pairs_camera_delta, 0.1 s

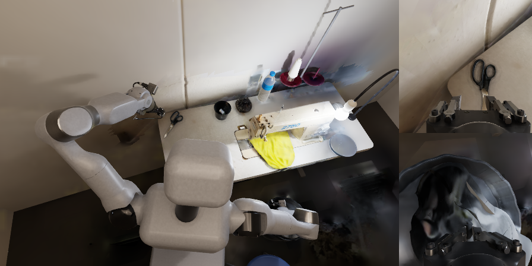R 589 571 1562, 38 35 86, 93 -17 -34, 10. L -208 -103 1232, 15 13 98, 91 37 -18, 40. Camera 1943, 3 -50 -87

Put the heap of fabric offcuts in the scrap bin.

R: position x=-2 y=+0 z=+1 rotation rx=+0.1 ry=-0.4 rz=+0.1 grip=-10 | L: position x=+0 y=+0 z=+0 rotation rx=+0.0 ry=+0.0 rz=+0.1 grip=-1
